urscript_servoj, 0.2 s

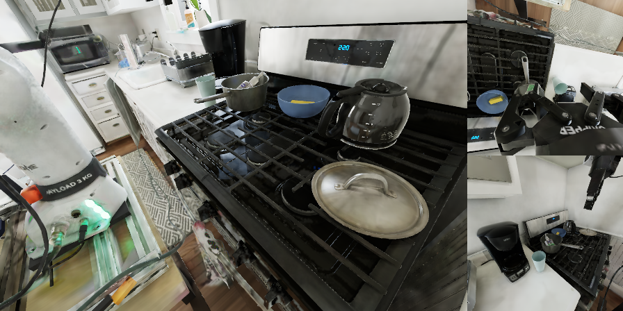R joints 8 -36 4 -134 12 104 1, 369 130 394, 6 19 -98, -15 97 18, 87. Camera 128 -499 363, 42 66 -62, 78 -61 -12
servoj([0.1412, -0.6331, 0.0652, -2.3413, 0.2136, 1.8127, 0.0193])
rq_move(1)

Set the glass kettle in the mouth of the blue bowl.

servoj([0.1303, -0.6132, 0.0358, -2.3339, 0.1984, 1.8184, -0.0113])
